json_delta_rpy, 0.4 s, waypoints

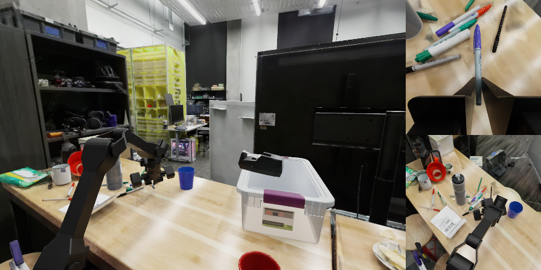R 487 232 40, 34 49 -80, 86 -50 7, 6. Camera -113 -427 442, 83 52 -19, 53 -85 0

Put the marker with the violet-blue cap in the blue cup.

{"arm": {"position": {"x": -4.4, "y": -6.1, "z": 11.2}, "rotation": {"roll": 0.0, "pitch": -0.3, "yaw": 0.3}, "grip": 0.00}}
